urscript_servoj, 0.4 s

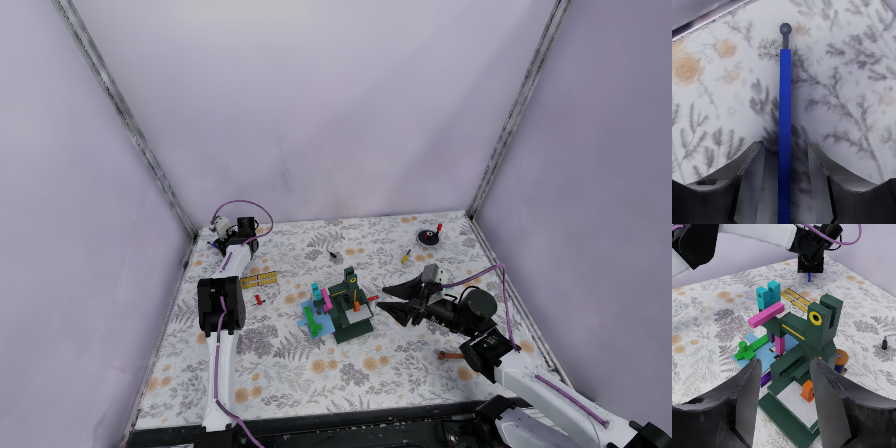R joints 22 54 28 32 -38 4, 252 -82 261, 48 87 8, 88 -48 0, 39. L joints 0 156 133 -21 -47 -37, 638 418 19, 49 73 -47, 84 -55 1, 34. Camera -95 53 879, 70 -5 -72, -9 -100 -2
servoj([0.3901, 0.9357, 0.4804, 0.5599, -0.6633, 0.0662]) # right
rq_move(142) # right
servoj([-0.0021, 2.7214, 2.3164, -0.3730, -0.8220, -0.6395]) # left
rq_move(156) # left

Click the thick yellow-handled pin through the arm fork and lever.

rq_move(141) # right
servoj([-0.0021, 2.7214, 2.3164, -0.3711, -0.8212, -0.6388]) # left
rq_move(255) # left
